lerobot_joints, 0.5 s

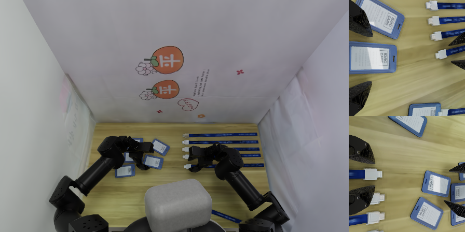R joints -19 -33 37 -105 21 33 74, 387 -92 44, -2 50 -86, 100 3 0, 43. L joints -34 42 -51 -90 -7 18 -70, 412 120 31, -11 -50 -86, -98 20 0, 85. Camera 44 11 1279, 46 -1 -89, 0 -100 2
{"right_j1.pos": -18.8, "right_j2.pos": -33.1, "right_j3.pos": 36.6, "right_j4.pos": -104.6, "right_j5.pos": 20.5, "right_j6.pos": 33.0, "right_j7.pos": 74.4, "right_grip.pos": 46, "left_j1.pos": -34.0, "left_j2.pos": 41.6, "left_j3.pos": -51.0, "left_j4.pos": -90.2, "left_j5.pos": -6.6, "left_j6.pos": 18.3, "left_j7.pos": -69.9, "left_grip.pos": 92}

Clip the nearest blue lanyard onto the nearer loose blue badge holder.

{"right_j1.pos": -19.4, "right_j2.pos": -32.6, "right_j3.pos": 37.6, "right_j4.pos": -103.1, "right_j5.pos": 21.1, "right_j6.pos": 32.0, "right_j7.pos": 74.2, "right_grip.pos": 45, "left_j1.pos": -34.5, "left_j2.pos": 40.8, "left_j3.pos": -51.8, "left_j4.pos": -88.5, "left_j5.pos": -7.3, "left_j6.pos": 17.0, "left_j7.pos": -70.0, "left_grip.pos": 91}
